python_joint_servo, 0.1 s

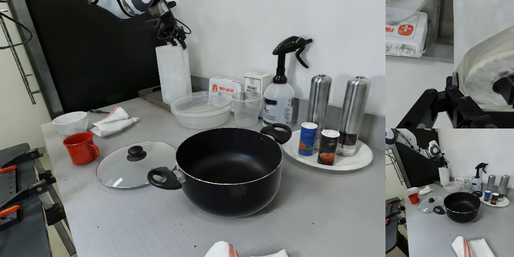R joints 20 56 -5 -56 -3 140 11, 865 247 278, 48 6 -88, -13 99 -1, 53. Camera 257 -673 390, 51 74 -43, 79 -60 -10
arm.servo_j([0.344, 0.976, -0.093, -0.970, -0.056, 2.438, 0.200])
arm.gripper.move(0.053)

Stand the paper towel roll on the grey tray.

arm.servo_j([0.350, 0.927, -0.090, -0.963, -0.053, 2.369, 0.200])
arm.gripper.move(0.052)
